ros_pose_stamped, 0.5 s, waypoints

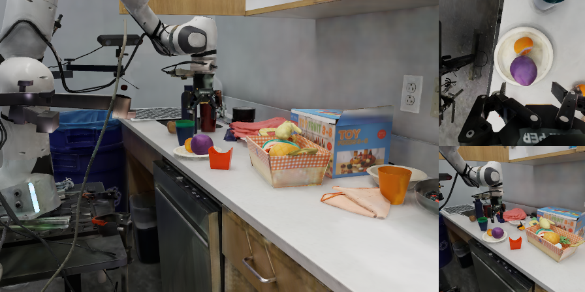R 551 213 134, -4 -2 -100, 96 27 -4, 87. Camera 90 -1118 372, 36 91 -23, 93 -37 0
pose: {position: {x: 0.5511, y: 0.2134, z: 0.1338}, orientation: {x: -0.602, y: -0.798, z: 0.019, w: 0.011}}
gripper: {position: 0.0874}

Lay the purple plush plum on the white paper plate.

pose: {position: {x: 0.5491, y: 0.2146, z: 0.1358}, orientation: {x: -0.598, y: -0.801, z: 0.023, w: 0.020}}
gripper: {position: 0.0872}
